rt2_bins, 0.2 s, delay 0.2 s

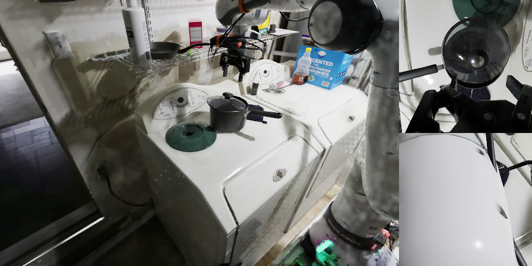R 618 -114 237, -2 7 -100, 99 10 -2, 87. Camera 2 512 570, 66 -47 -59, -59 -81 -1

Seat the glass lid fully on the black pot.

0 128 128 128 128 128 128 0
